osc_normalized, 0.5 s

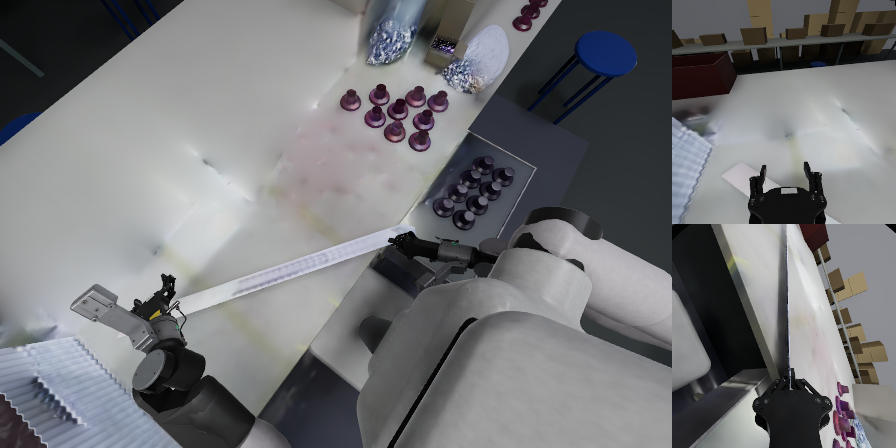R 165 -239 38, 86 22 -46, 51 -37 77, 1. L 570 234 156, 81 -8 -59, -12 -99 -4, 70. Camera 195 7 805, 17 -24 -96, -81 -58 0

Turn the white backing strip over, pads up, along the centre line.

[0.084, -0.062, 0.085, 0.339, 0.463, -0.004, 1.00, 0.000, 0.000, 0.000, 0.000, 0.000, 0.000, -1.00]
